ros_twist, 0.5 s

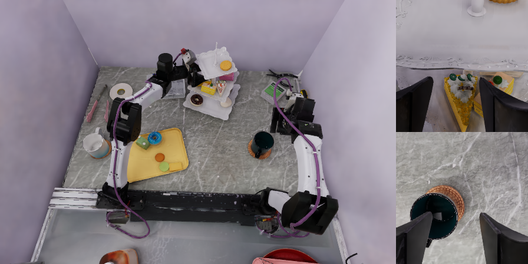R 292 -344 173, 64 -2 -77, -4 -100 -1, 63. L 547 -20 195, 37 -93 -7, -93 -37 0, 59. Camera -161 -13 972, 46 1 -89, 4 -100 1

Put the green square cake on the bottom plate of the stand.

right_twist: {linear: {x: 0.000, y: 0.000, z: 0.000}, angular: {x: 0.00, y: 0.00, z: 0.00}}
right_gripper: {position: 0.062}
left_twist: {linear: {x: 0.000, y: 0.000, z: 0.000}, angular: {x: 0.00, y: 0.00, z: 0.00}}
left_gripper: {position: 0.059}
